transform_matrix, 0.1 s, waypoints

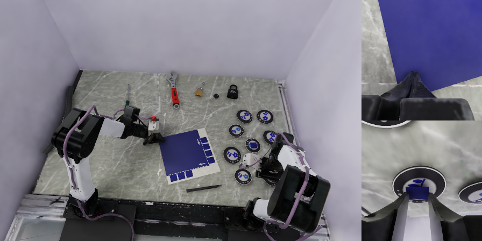R 176 -414 27, 1 -1 -100, 99 -17 1, 28. L 319 62 20, 2 -92 -40, -100 -2 -1, 0. Camera -133 -42 920, 53 3 -85, 6 -100 1
right matrix: 0.171 0.985 0.007 0.176 0.985 -0.171 -0.014 -0.414 -0.012 0.010 -1.000 0.027; gripper: 0.028
left matrix: 0.004 -1.000 0.022 0.319 -0.399 -0.022 -0.917 0.062 0.917 -0.005 -0.399 0.020; gripper: 0.000

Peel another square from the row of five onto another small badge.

right matrix: 0.171 0.985 -0.001 0.176 0.985 -0.171 -0.009 -0.413 -0.009 0.000 -1.000 0.026; gripper: 0.041
left matrix: 0.081 -0.996 0.025 0.313 -0.463 -0.060 -0.884 0.073 0.882 0.060 -0.467 -0.001
